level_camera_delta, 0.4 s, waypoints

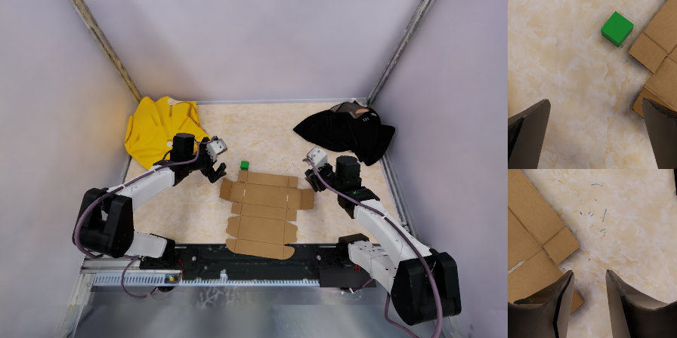R 186 752 389, -50 53 68, 73 -16 66, 33. L -164 761 452, 63 59 50, 53 14 -84, 90. Camera 855, -3 87 49, 100 3 0

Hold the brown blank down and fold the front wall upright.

R425523469474431488499 L588517481480569518500
